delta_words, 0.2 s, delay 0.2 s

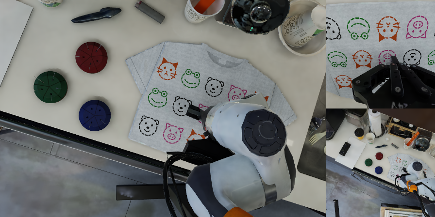R 225 796 -15, 2 100 5, -93 0 36, 2. Camera 1010, 15 99 1, 99 -15 0

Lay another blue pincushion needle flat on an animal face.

R right 10 down 15 near 4 ccw 2 close 2
